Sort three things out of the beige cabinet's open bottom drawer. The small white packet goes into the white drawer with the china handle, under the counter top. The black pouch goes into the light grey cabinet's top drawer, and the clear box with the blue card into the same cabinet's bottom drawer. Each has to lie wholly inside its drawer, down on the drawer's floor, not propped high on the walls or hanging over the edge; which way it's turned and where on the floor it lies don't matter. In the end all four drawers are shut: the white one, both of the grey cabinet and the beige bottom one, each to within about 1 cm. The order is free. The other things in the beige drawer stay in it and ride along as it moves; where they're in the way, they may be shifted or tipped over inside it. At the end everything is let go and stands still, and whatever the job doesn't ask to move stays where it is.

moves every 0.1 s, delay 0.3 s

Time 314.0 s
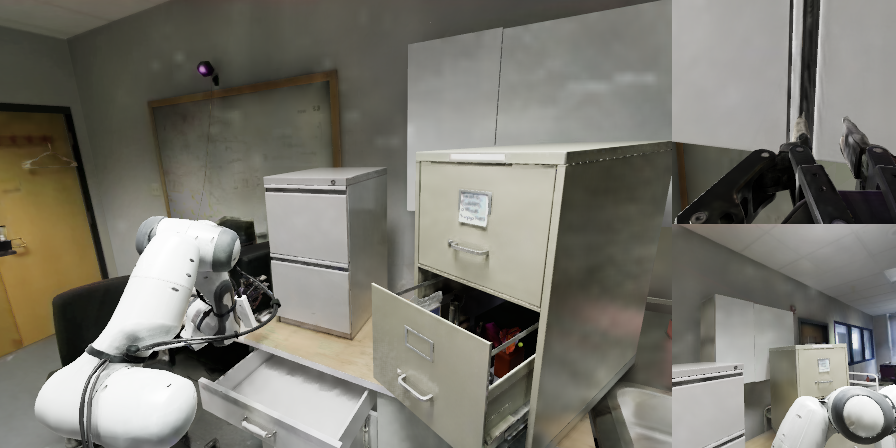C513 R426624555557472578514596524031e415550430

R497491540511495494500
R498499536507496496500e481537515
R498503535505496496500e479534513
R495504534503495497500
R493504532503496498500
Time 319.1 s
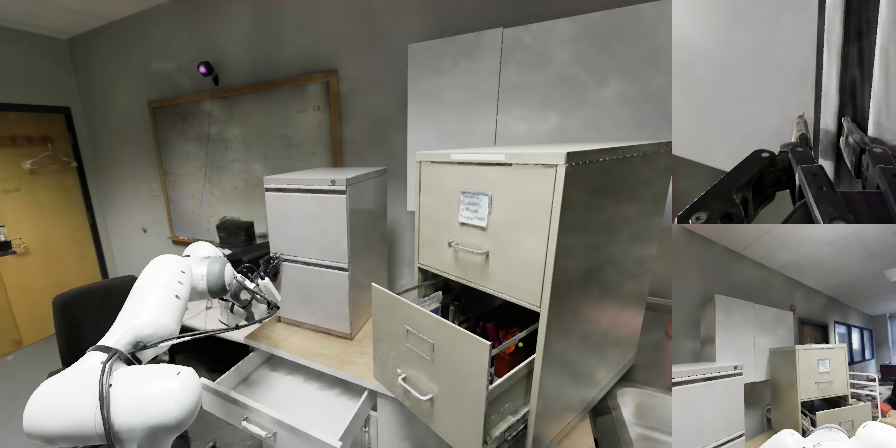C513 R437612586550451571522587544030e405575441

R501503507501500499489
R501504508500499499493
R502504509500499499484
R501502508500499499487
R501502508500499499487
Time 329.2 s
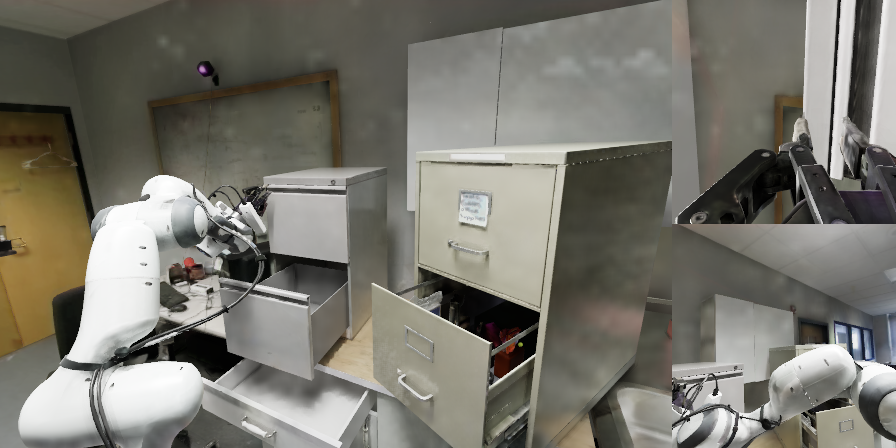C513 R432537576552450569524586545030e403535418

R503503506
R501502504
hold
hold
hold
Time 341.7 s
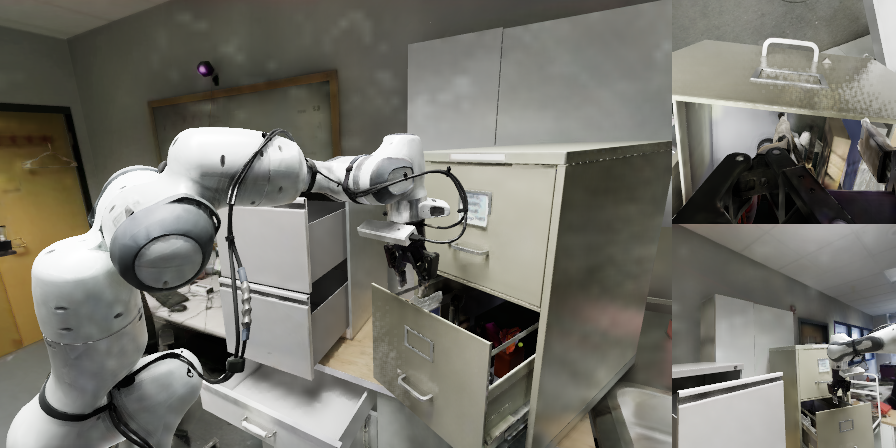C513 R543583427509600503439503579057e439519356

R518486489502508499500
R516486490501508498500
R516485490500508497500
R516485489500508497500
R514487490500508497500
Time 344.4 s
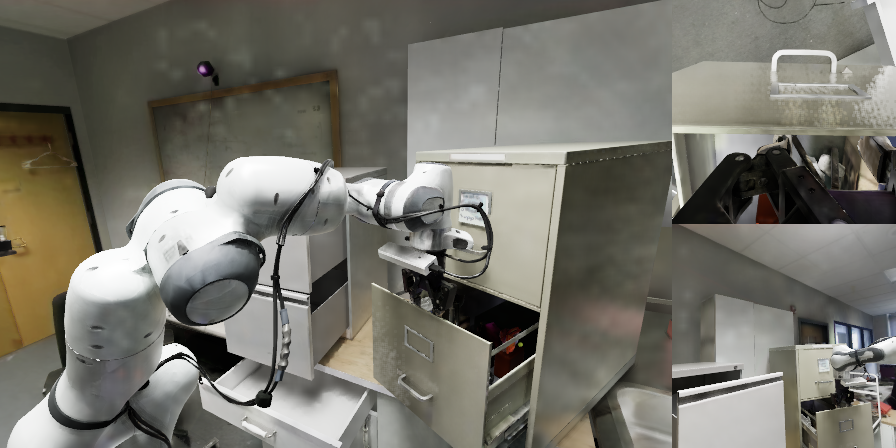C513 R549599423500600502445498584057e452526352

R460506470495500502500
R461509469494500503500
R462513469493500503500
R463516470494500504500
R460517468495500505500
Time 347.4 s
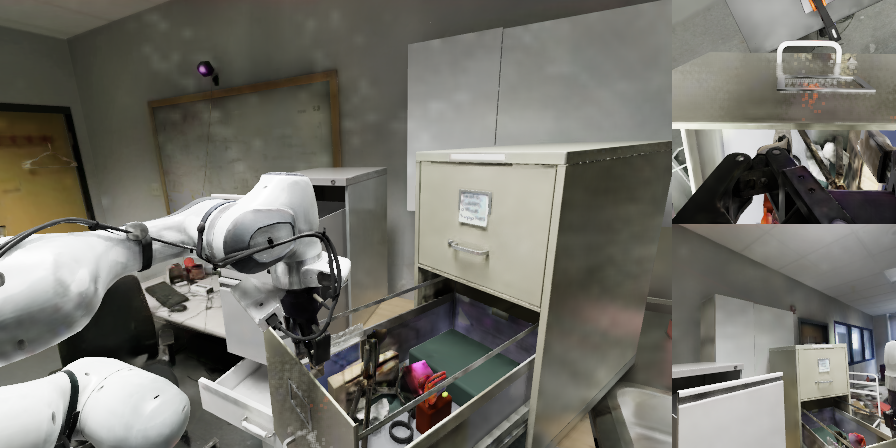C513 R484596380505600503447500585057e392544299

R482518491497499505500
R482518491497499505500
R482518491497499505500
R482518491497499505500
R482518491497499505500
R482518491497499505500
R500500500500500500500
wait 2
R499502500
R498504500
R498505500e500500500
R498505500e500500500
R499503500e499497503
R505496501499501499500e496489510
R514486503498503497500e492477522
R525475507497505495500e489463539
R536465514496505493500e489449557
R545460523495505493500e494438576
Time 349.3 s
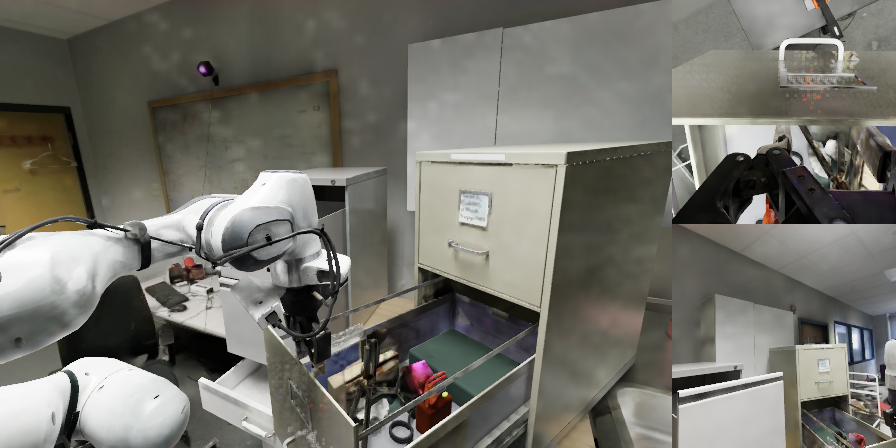C513 R485595380507600503447501585057e391543301

R555462534493503493500e503432592
R564469544493502495500e516432605
R573481555493500496500e533438613
R581496564494497499500e550447615
R586513570496495501500e566460610
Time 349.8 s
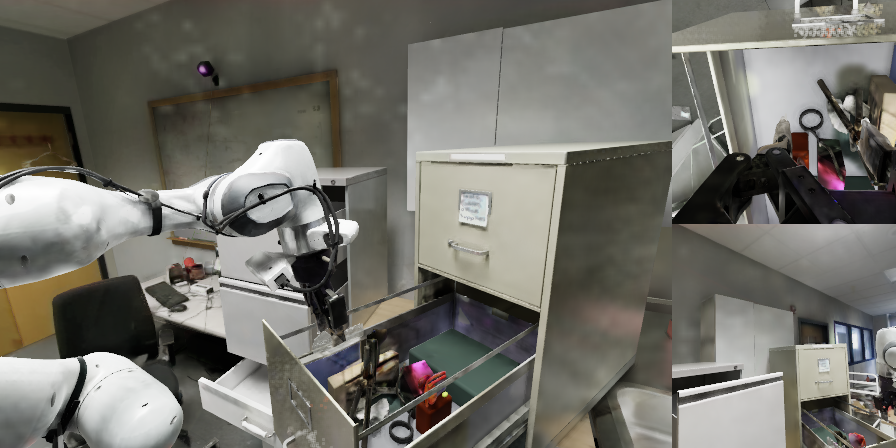C513 R496582385520598499454510588057e387530318

R589528573499494503500e578474601
R588541572502494504500e586488588
R584549568506494506500e589500573
R577552562509494506500e587509557
R568549554511495506500e581515542
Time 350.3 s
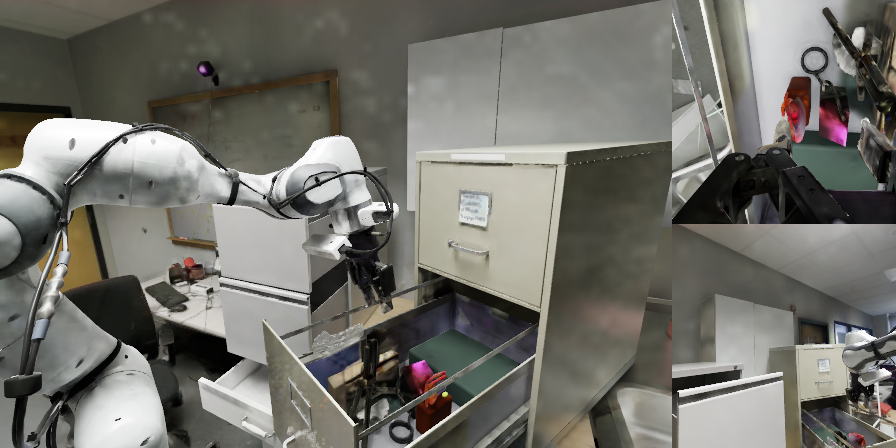C513 R522583407524597494453517587057e401514352

R558542546511496505500e570518529
R546532537510497504500e556517520
R533519528508497503500e539514512
R521506519506497502500e524509506
R512497513505498501500
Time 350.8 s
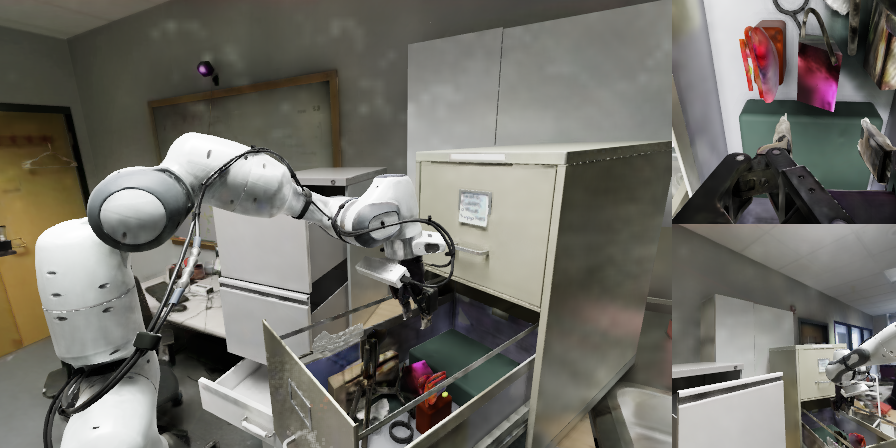C513 R546603426518598504448506585057e428516371

R506493511504498500500
R503493509503498500500
R502495508503498500500
R502496507503498500500
R502496505
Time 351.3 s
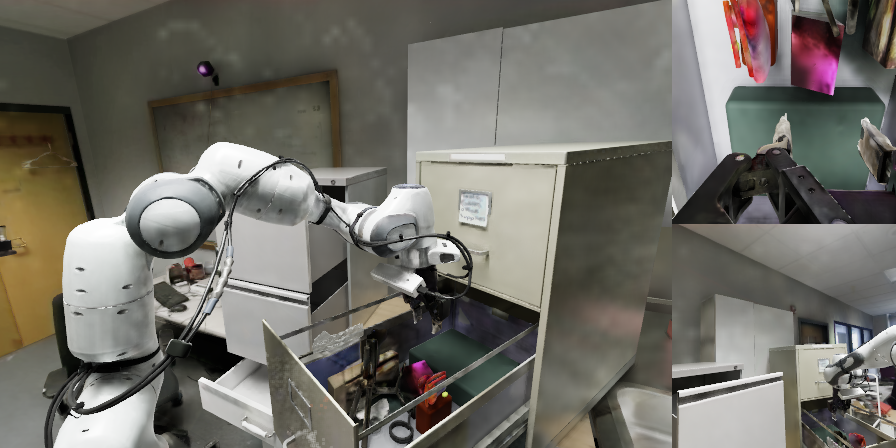C513 R552608430516598508447502585057e436519373

R502498503
R502499501
hold
hold
hold
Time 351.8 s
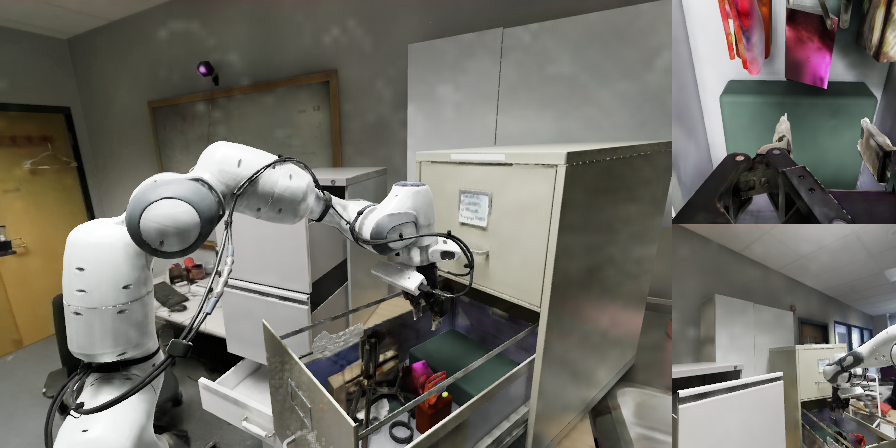C513 R553606431516598510446500584057e436519373

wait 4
R502510502500500501508
R504520503499499502508
R507537506499497504514
R510550508498496505508
R511557507497495506509
R510558506496496507500
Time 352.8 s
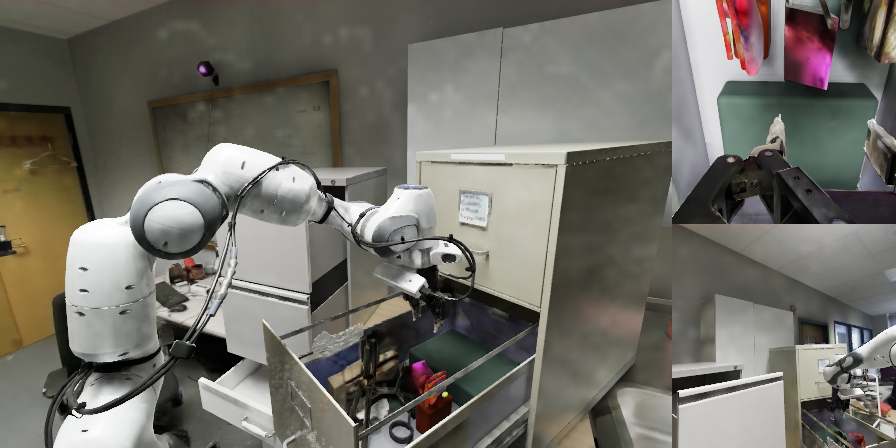C513 R553609432515598510445499584065e439520374

R508556503495497507500
R506552501494497506500
R504548499494498505500
R503545497494498504500
R503542496494499502500
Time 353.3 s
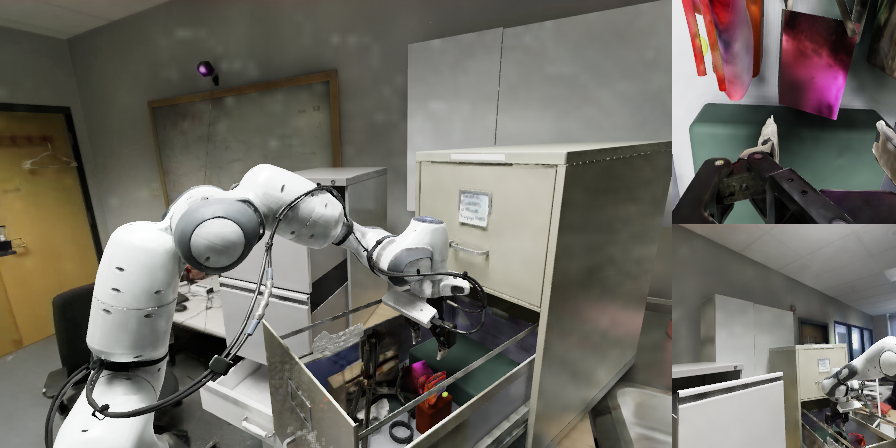C513 R555630434505599509442496582075e450526377

R503541495495499501500
R503535495495500501500
R503529494495500500500
R504517494495500499500
R504508495496500498500
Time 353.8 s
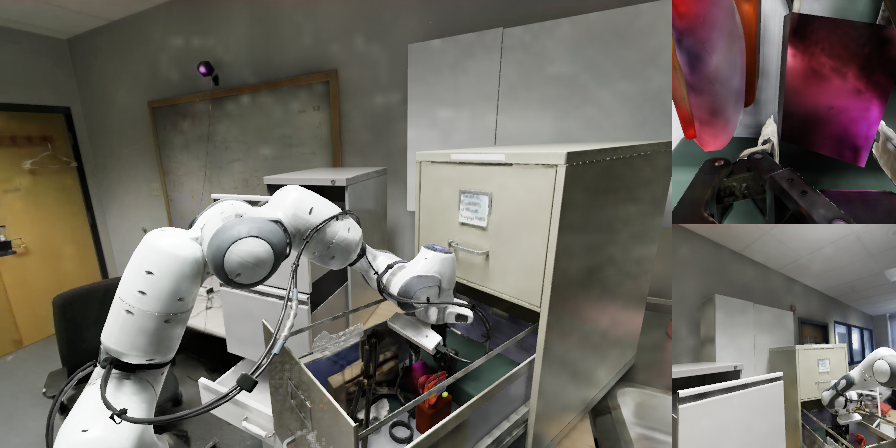C513 R554648433498600506442494581075e458533380

R504501496496500498500
R503499496496500498500
R502499495496500498500
R501500495496500498500
R501500496496501499500
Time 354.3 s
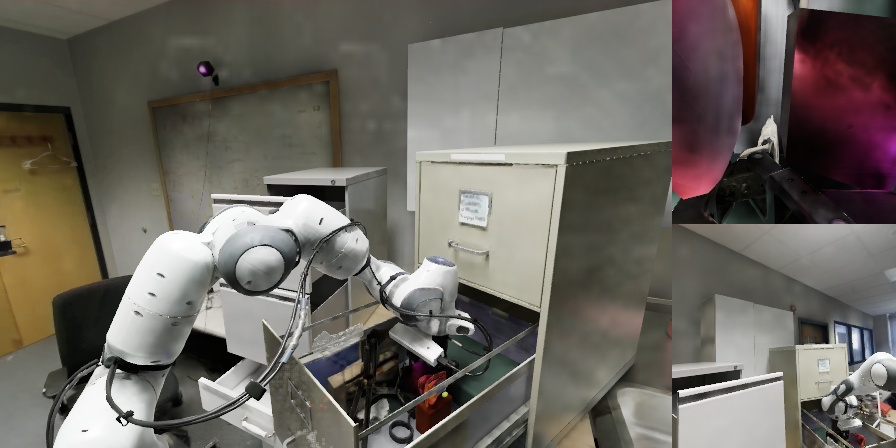C513 R555654433497600506442493581075e462536381

R500499498497501499500
hold
hold
R499499499
R499499498
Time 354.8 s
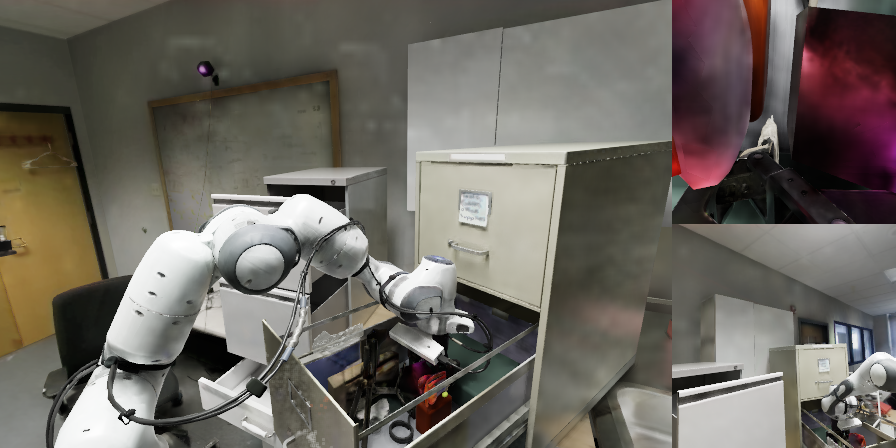C513 R556654432498600503441497581075e461536381

R499499498
R499499499
R498499499
R498499500
R498499500
R498499500500500501460
R498499500500500500460
R499499500500500500460
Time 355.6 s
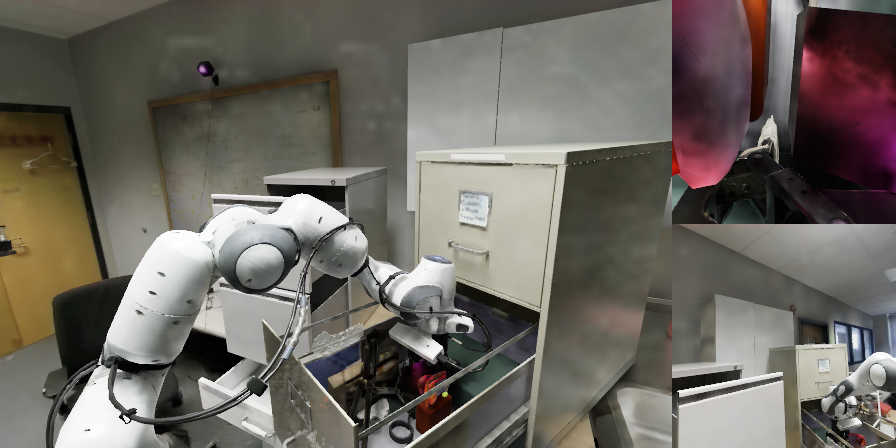C513 R556654432499600502442498581075e461536382

R499500499500500500460
R498502500500500501460
R498502500500500501460
R498502500500500501460
R498502500500500501460
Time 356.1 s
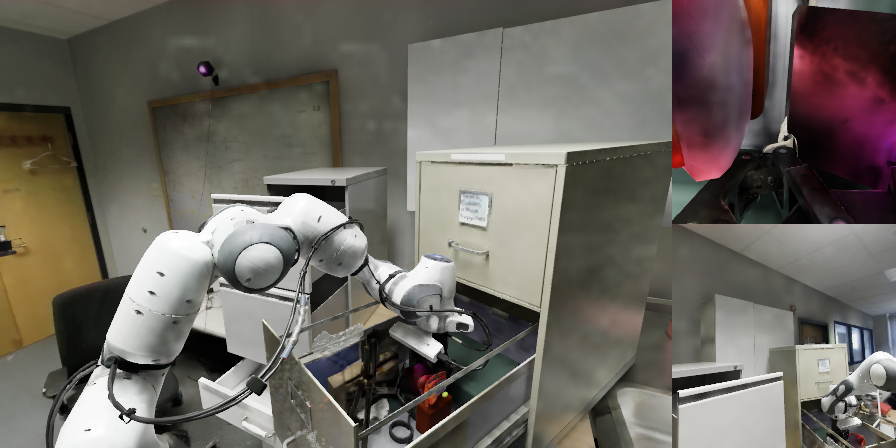C513 R556653432499600502442498581050e461535382

R498502500
R498502500
R498502500
R498502500
R498502500
R498502500
R499502500
R499502500
R499502500
R499502500
R499502501
R499502501
R499502501
R499502501
R499502501
R499502501
R499502501
R502496503
R505489505
R507477506502501498490
R511464508503501496490
R513441507505503492490
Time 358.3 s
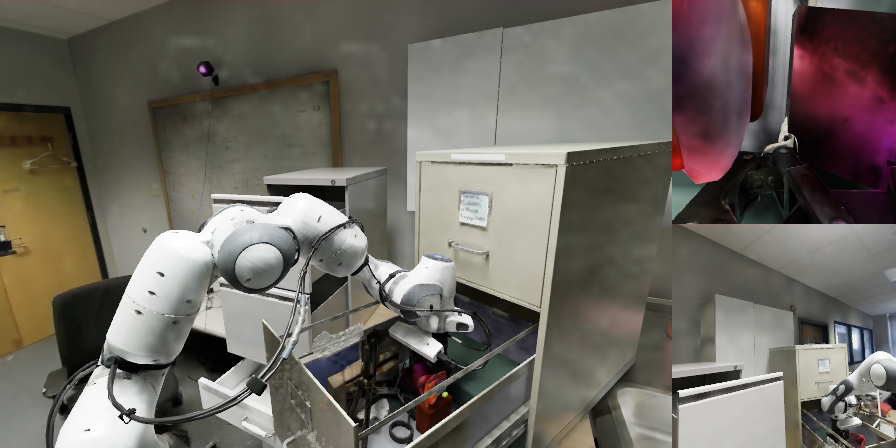C513 R555653432498600501442498581049e461535381

R512420505507504488490
R505403500508504486490
R496396496509504486490
R485396490508503486490
R478399486507503487490
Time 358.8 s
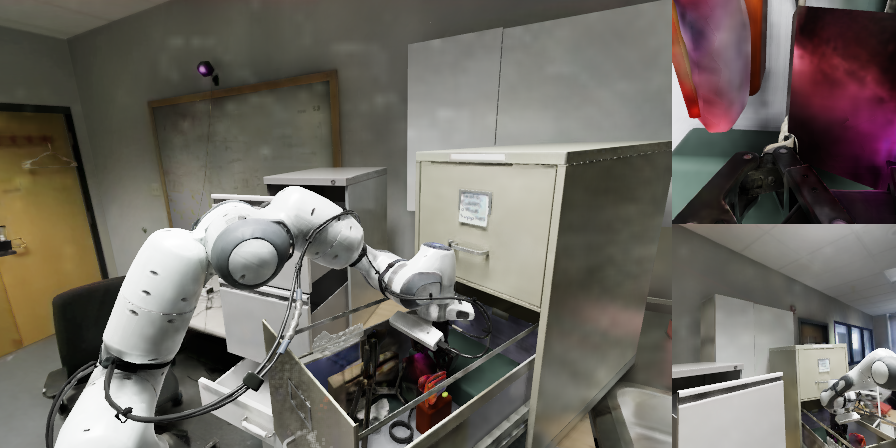C513 R557643434502600504443498582049e457532380

R474403486507501487490
R473404487507499486490
R472411496506492485490
R470417504505485483490
R470427516504478481490
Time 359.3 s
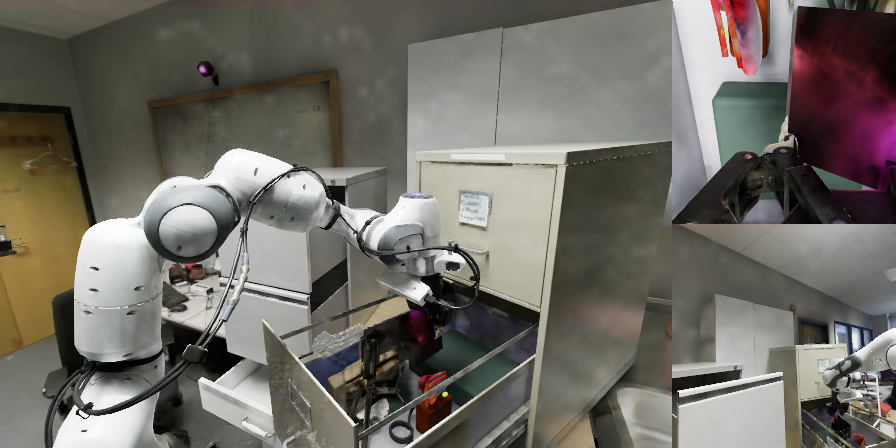C513 R554610432516598511446499584049e439520374

R470434524504472479490
R472438531504469478490
R473440533503467477490
R475439534503467476490
R475438534504466475490
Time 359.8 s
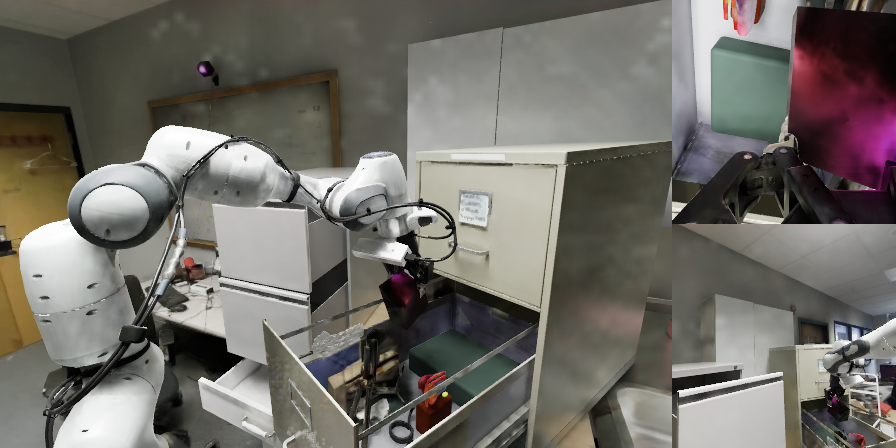C513 R544586438528594519430506571049e420514369

R475437534504466475490
R475436533504466475490
R475436534503466476490
R475436535503466476490
R474439541501466477490
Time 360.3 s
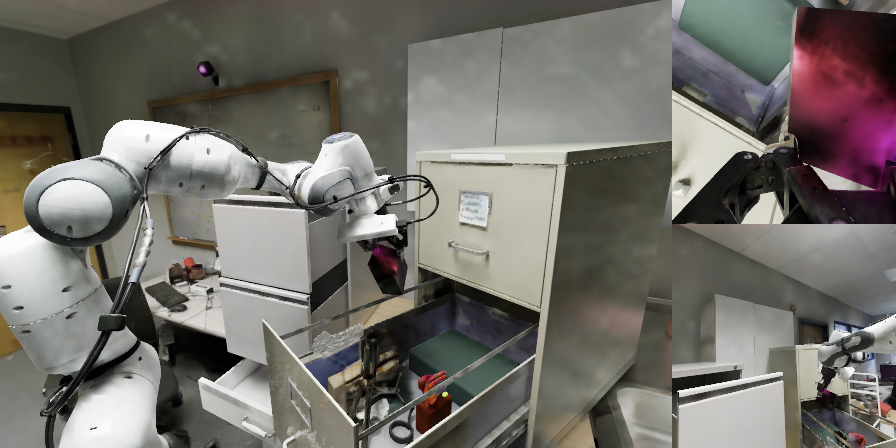C513 R533570453537586534410524536049e409513366

R472441548499466478490
R471444557497467479490
R470446563495467480490
R470449568492467481490
R472451570490467481490
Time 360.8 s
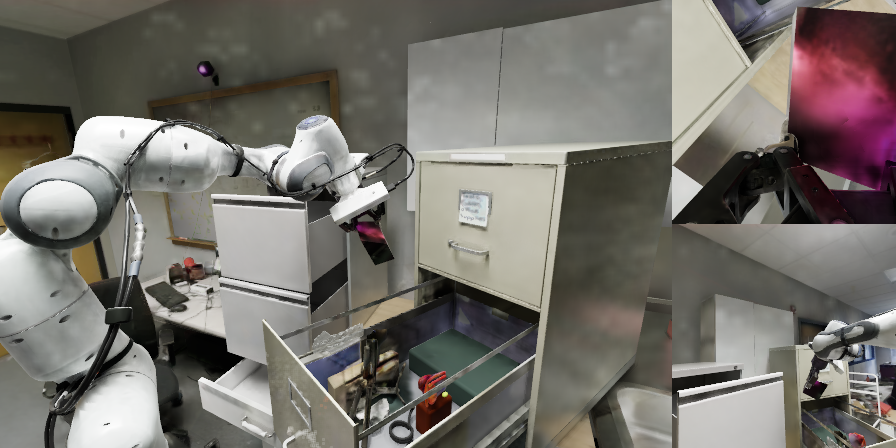C513 R521555468537580548410544496049e404513364

R475452572490467481490
R476452573490467481490
R475453573491468482490
R474454573491470483490
R467461569492475486490
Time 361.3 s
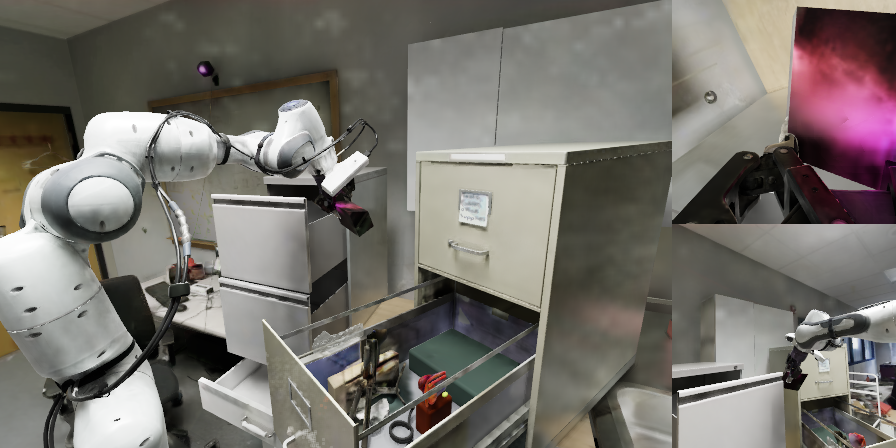C513 R506546490531580551427554459049e408513367

R460467566494481489490
R453475561496487493490
R447480556497493497490
R447486550497497499490
R449490547497499500490
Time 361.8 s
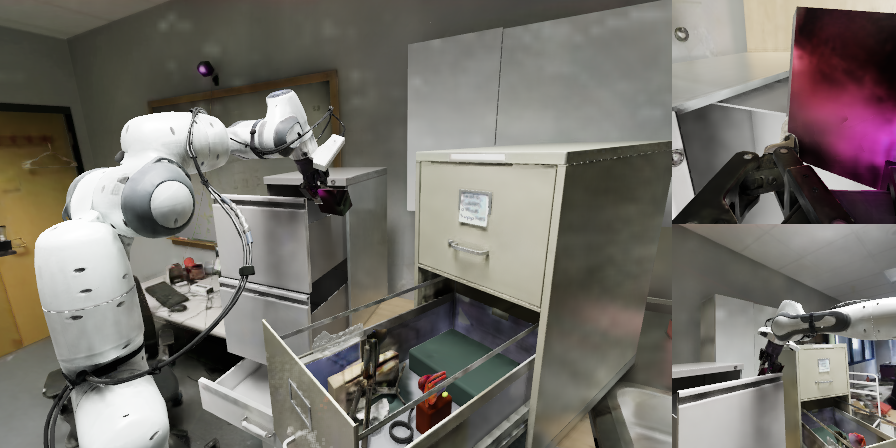C513 R487539516525585547456553428048e418516381

R459501540496500502490
R468512534494501504490
R480529525491501506490
R488543519488501507490
R493551513485501508490
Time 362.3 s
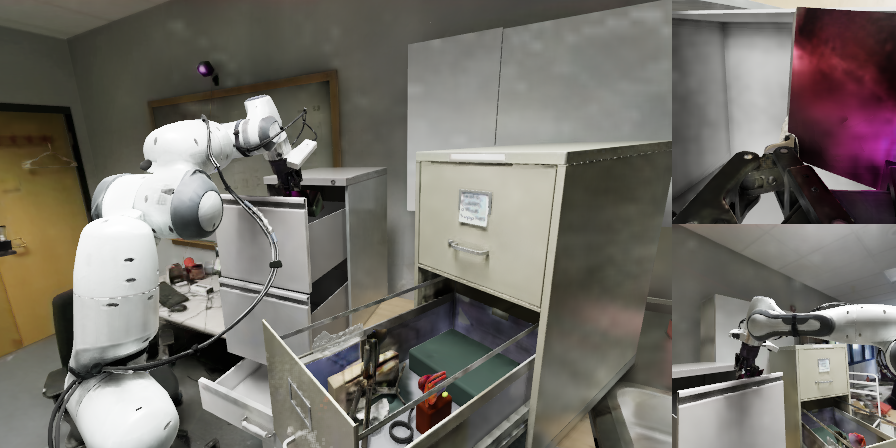C513 R464545530520590538458543420048e422521393

R494555511484501508490
R493552506484501509490
R492549502484500509490
R493540500486500508490
R494534499488500508490
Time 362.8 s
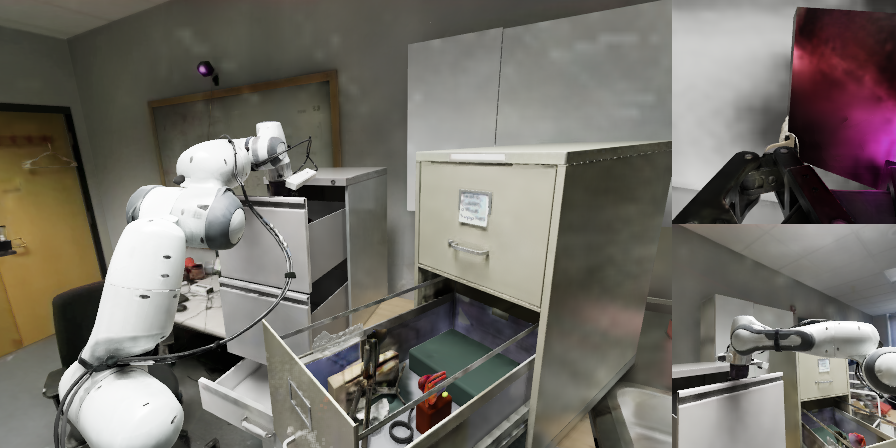C513 R457569530507599514454515413048e428529407

R496525501492501506490
R496519503495501505490
R496511506498501504490
R496506507500500503490
R496497509503500502490
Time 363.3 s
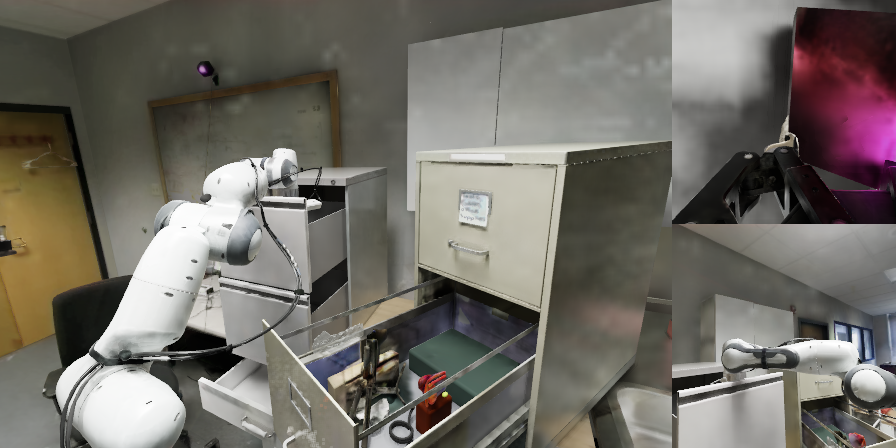C513 R455591525495599490454488412048e432540417

R496495509503500502490
R496495509503500502520
R496495509503500502520
R496495509503500502520
R496495510504500501514
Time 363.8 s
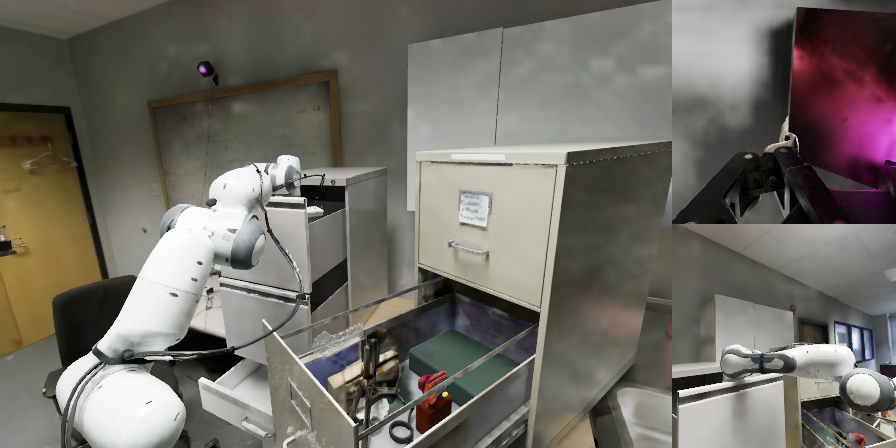C513 R455595524493599486454484413048e433542419

R498494509504500500500
R499494508504500500500
R501496507
R502498504
R502499502
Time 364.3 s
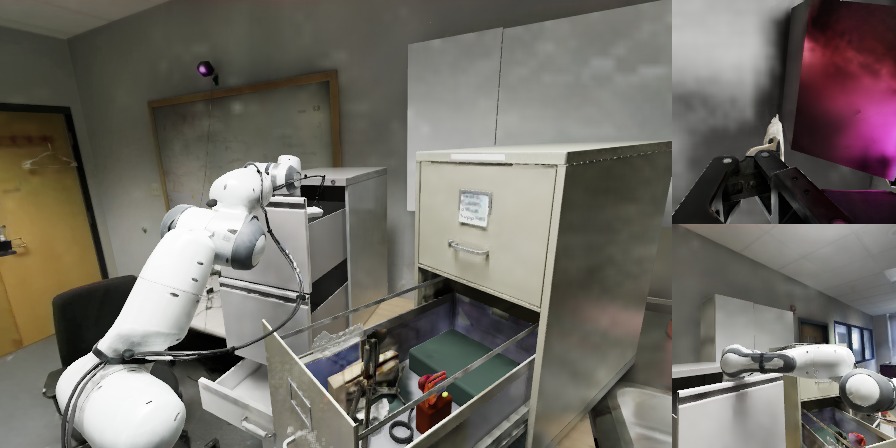C513 R453595525491599487454484413068e433542420

hold
hold
hold
hold
hold
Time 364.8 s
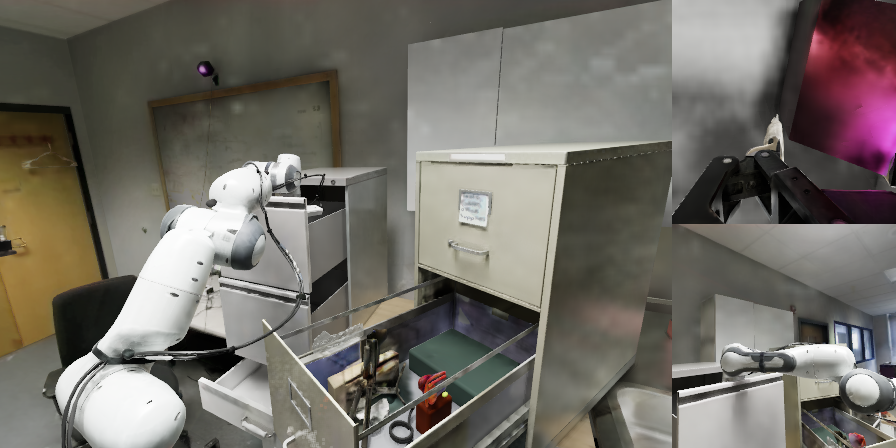C513 R453594527491599489454486412068e433542420

R501500498
R501500498
R500500498
R500500498
hold
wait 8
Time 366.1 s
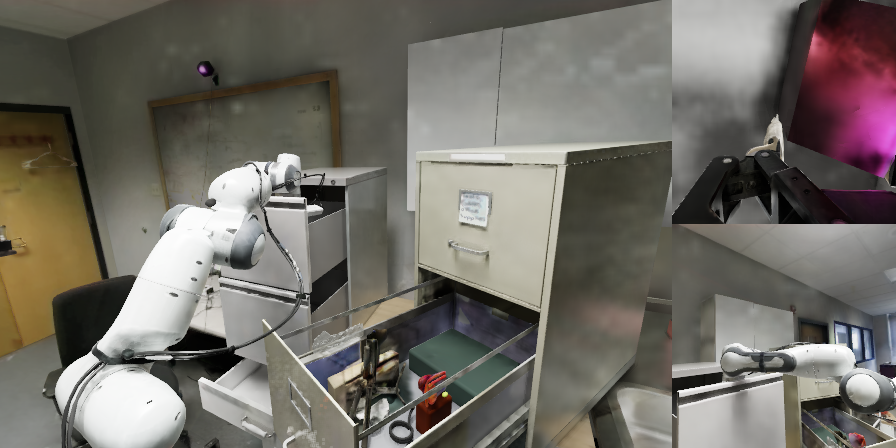C513 R454594526491599489454486412068e433542419

hold
R502491503502500498500
R503482506505500497500
R506463512511501493500
R509448516515501490500
R510433516518501487500
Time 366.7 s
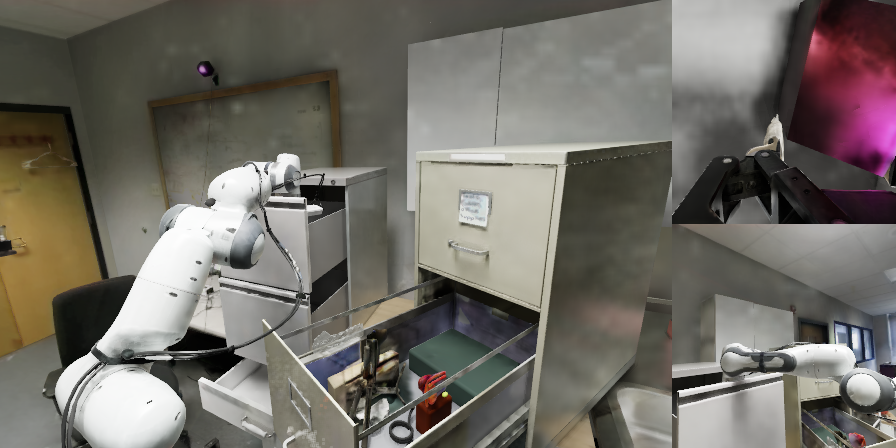C513 R453593527492599490454487412068e433541419

R510426514520501486500
R508423509520501485488
R505423504519501485488
R501424500518502486481
R498425498517502487491
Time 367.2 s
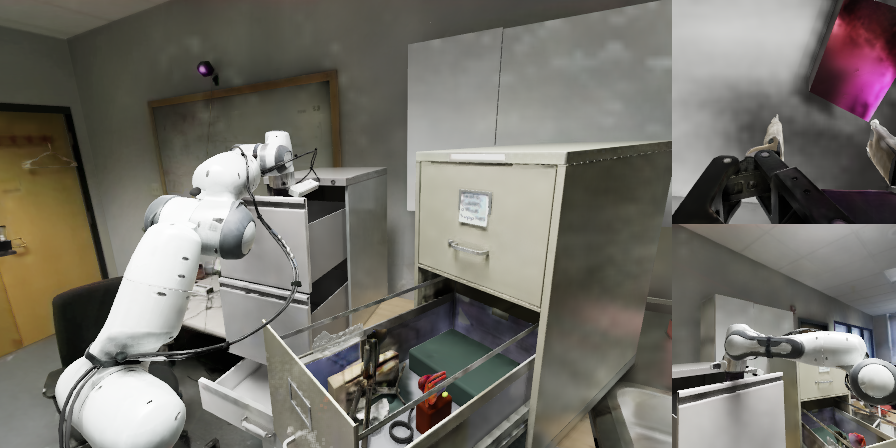C513 R455571534502599513454512412067e429534413

R497427497517502487483
R496429498517503488491
R493439493516504490484
R489448488515506492492
R483464477513509495487
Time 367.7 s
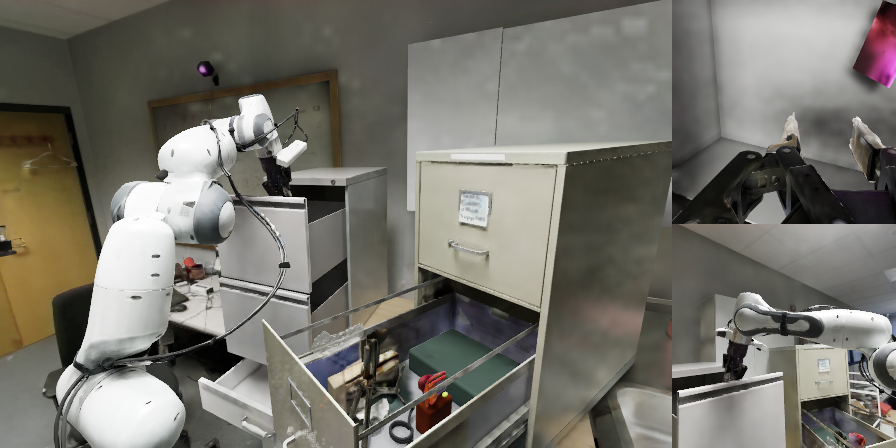C513 R454543536515592536458539418045e423525402

R476476468512510498494
R469490457511512501487
R464499449510513504492
R460505440510515505486
R458507434510515505493
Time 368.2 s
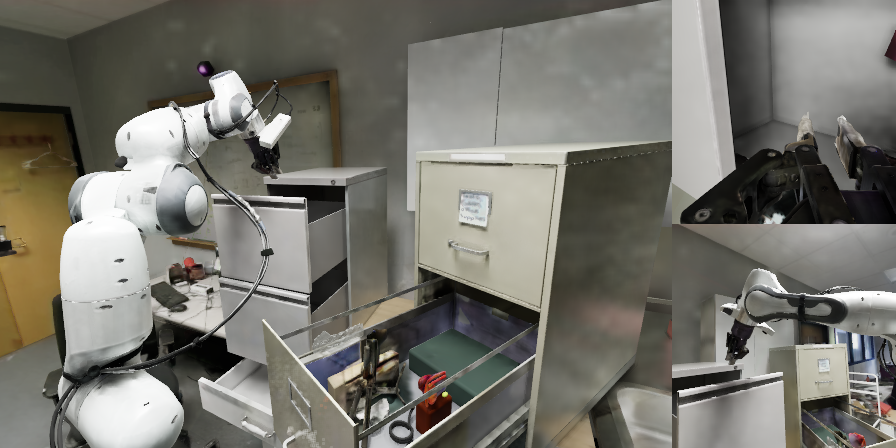C513 R449521531526580554459559431024e414517387

R459509435510515505488
R462511438510515505495
R469519450509512504492
R474527462508510503500
R483543478505507503500
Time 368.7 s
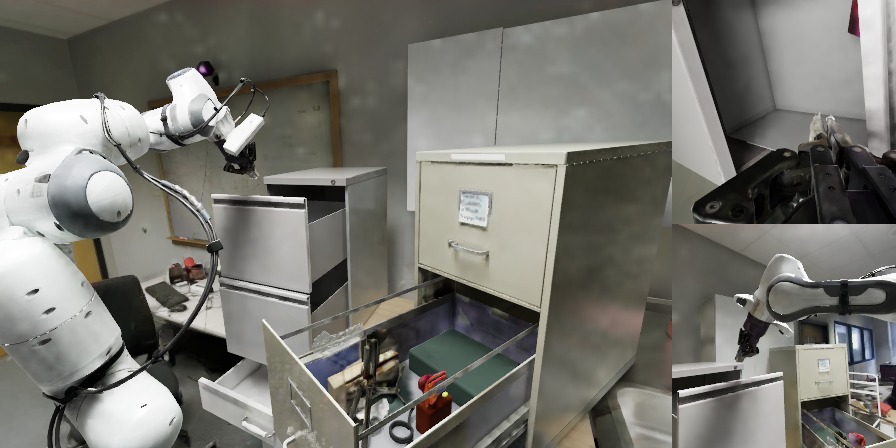C513 R435519514528575559447564444008e400513364

R488555490503504502500
R492561500502502502500
R493562506
R494551514
R495540520
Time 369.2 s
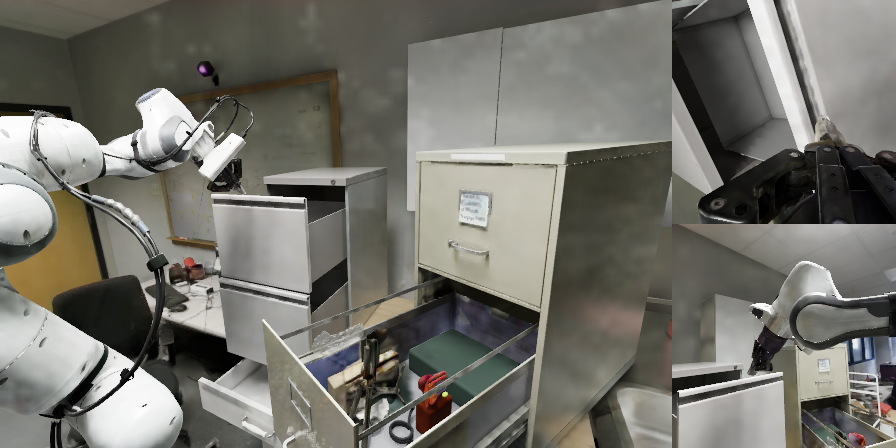C513 R428532499533571562440567456000e387517346

R496524524
R498513528
R497504525
R495500521
R492496518
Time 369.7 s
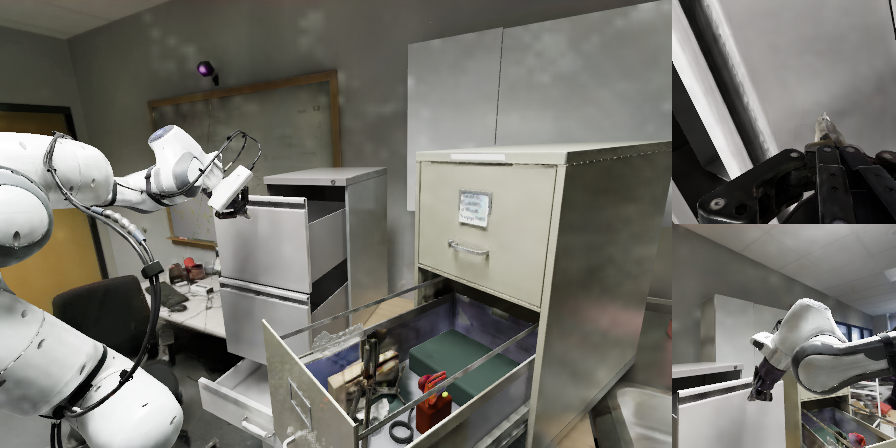C513 R430550501533571562438566457000e386517345

R490494516
R490493515
R491493515
R493494514
R496495511
